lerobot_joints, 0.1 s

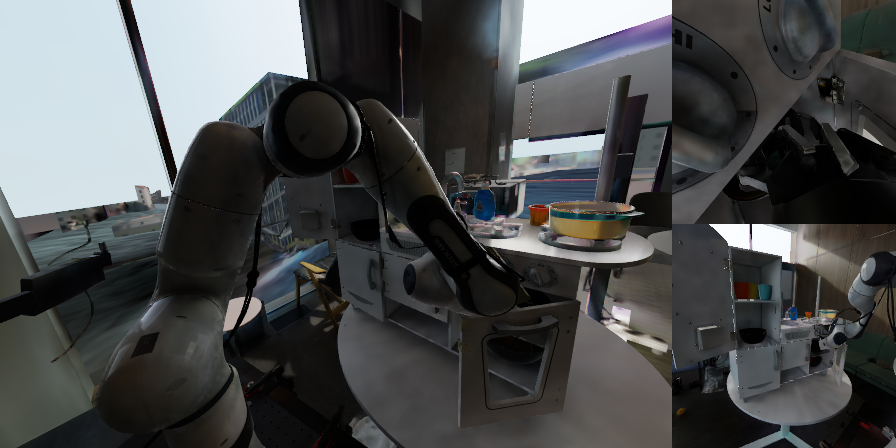R joints -32 26 -2 -116 -156 151 9, 581 -428 279, 62 -66 -42, -78 -48 -40, 39. Camera -75 -370 681, 75 61 -24, 60 -79 -11
{"j1.pos": -32.2, "j2.pos": 25.5, "j3.pos": -2.4, "j4.pos": -116.2, "j5.pos": -155.8, "j6.pos": 150.8, "j7.pos": 9.2, "grip.pos": 45}

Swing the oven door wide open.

{"j1.pos": -32.1, "j2.pos": 25.0, "j3.pos": -2.5, "j4.pos": -116.7, "j5.pos": -155.8, "j6.pos": 150.7, "j7.pos": 8.9, "grip.pos": 45}
